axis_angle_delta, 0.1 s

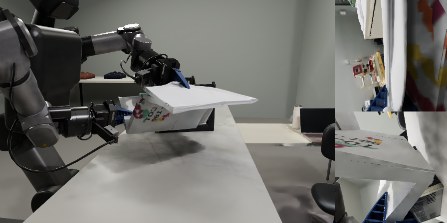R 350 -62 146, 72 70 -4, -29 24 -93, 8. L 539 -122 246, 65 -68 -35, -24 26 -94, 11. Camera 590 -854 337, -14 97 -21, 99 15 0

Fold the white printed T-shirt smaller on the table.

right position: 0.6 -0.1 0.8; rotation: 0.95 -0.06 -0.31 2.9; gripper: 0.0
left position: -0.7 -0.1 -2.7; rotation: 0.63 0.73 -0.25 2.6; gripper: 0.0
